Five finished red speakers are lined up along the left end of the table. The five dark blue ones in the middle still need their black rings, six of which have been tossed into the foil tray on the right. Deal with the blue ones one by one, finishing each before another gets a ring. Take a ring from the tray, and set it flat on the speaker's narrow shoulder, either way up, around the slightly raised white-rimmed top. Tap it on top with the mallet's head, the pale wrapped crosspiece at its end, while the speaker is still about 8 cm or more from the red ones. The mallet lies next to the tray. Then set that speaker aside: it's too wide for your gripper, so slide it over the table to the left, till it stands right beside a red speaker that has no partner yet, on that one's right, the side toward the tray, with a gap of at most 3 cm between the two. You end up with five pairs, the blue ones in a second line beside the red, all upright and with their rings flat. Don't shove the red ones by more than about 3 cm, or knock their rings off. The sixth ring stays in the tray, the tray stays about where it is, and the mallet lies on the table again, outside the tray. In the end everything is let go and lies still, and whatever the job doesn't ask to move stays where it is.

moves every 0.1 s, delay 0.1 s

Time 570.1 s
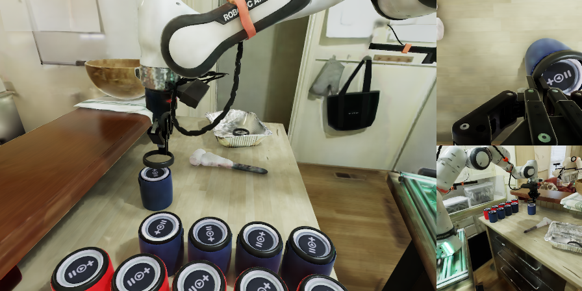C526 R464575386496600504485503401004e582478364

R490511497499504499496
R491509499499504499496
R492507501499503499496
R493506502499503499496
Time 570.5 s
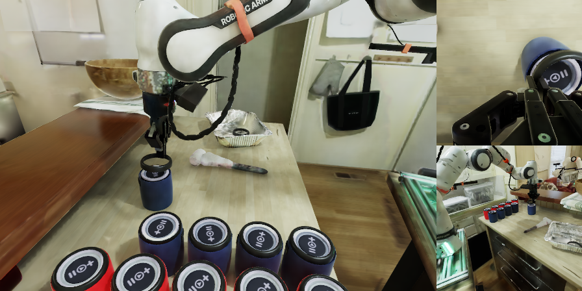C526 R464576385496600503484503401004e581479364

R493506503499503499496
R494506502499503499496
R493505502
R492501502
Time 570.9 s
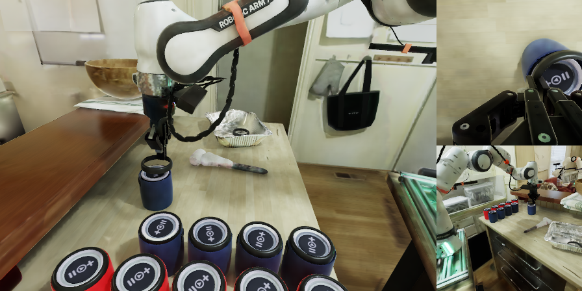C526 R464578385498600503483503401004e580481364

R492496502
R494493501
R497493500
R500496500
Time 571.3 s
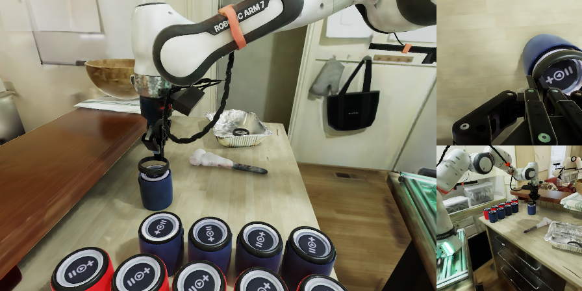C526 R462578386497600503482502402004e579483364

hold
R503501500
R503501500
R503501500
R503501500
R503501500
R503501500
R502500500
